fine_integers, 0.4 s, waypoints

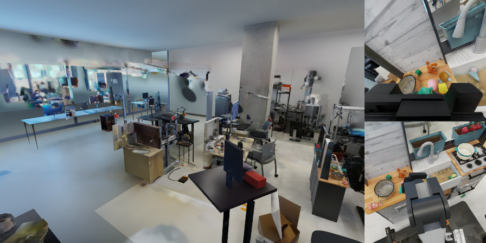R 494 -10 267, 92 16 -35, -1 -89 -45, 40. Camera 1027 2990 1475, 56 -79 -25, -81 -58 0
49407,-970,26743,-22725,3815,-15158,4041

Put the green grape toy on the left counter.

48204,1016,22223,-22925,4285,-14737,3576
